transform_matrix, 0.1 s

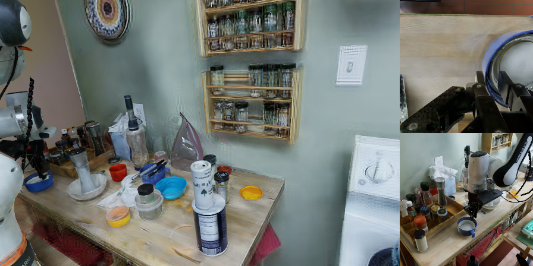R 280 439 67, -1 7 -100, -1 100 7, 22. Camera -70 -600 526, 77 53 -36, 54 -84 -9
matrix: -1.000 -0.014 -0.008 0.280 -0.014 0.997 0.073 0.439 0.006 0.073 -0.997 0.067; gripper: 0.022

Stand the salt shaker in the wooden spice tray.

matrix: -1.000 -0.023 -0.007 0.281 -0.023 0.999 0.038 0.421 0.006 0.038 -0.999 0.140; gripper: 0.062
